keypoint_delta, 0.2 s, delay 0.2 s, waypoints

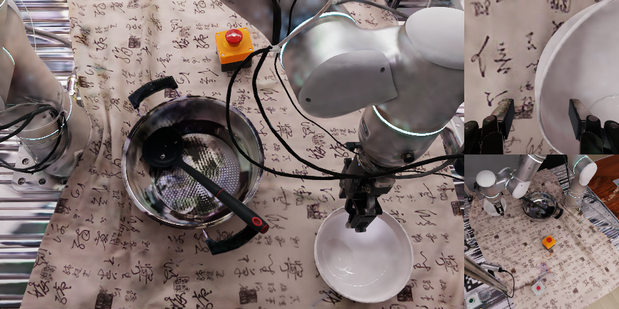R 225 763 179, -2 98 -21, 5 -21 -98, 55. Camera 832, 0 93 36, 100 0 0

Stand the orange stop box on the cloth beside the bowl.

R470442576507508540509492462
